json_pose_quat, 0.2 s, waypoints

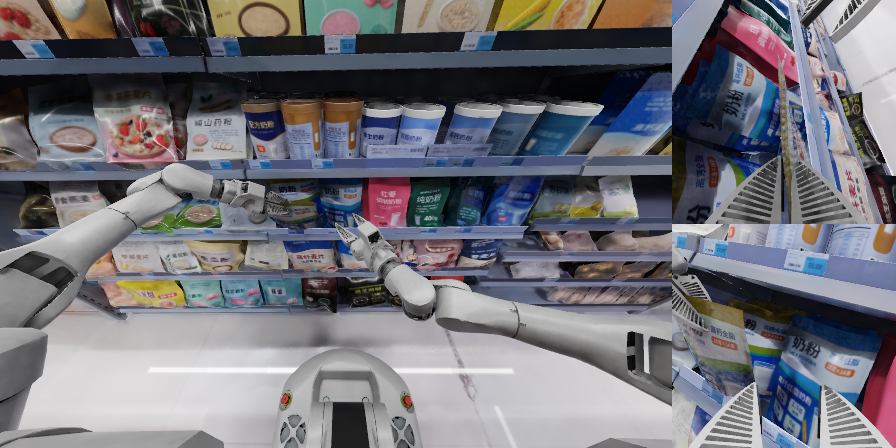R 553 0 185, 89 42 -14, 45 -86 26, 60. L 631 208 187, 42 -69 -59, -80 3 -61, 6. Base. Camera 56 23 618, 75 2 -66, 1 -100 -2
{"right": {"position": [0.553, 0.000, 0.185], "rotation": [0.060, -0.708, -0.260, -0.654], "gripper": 0.060}, "left": {"position": [0.631, 0.208, 0.187], "rotation": [0.040, 0.528, -0.718, 0.451], "gripper": 0.006}, "base": [0.000, 0.000, 0.000]}

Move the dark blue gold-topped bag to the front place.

{"right": {"rotation": [0.059, -0.708, -0.260, -0.654], "gripper": 0.061}, "left": {"rotation": [0.040, 0.528, -0.718, 0.452], "gripper": 0.000}}
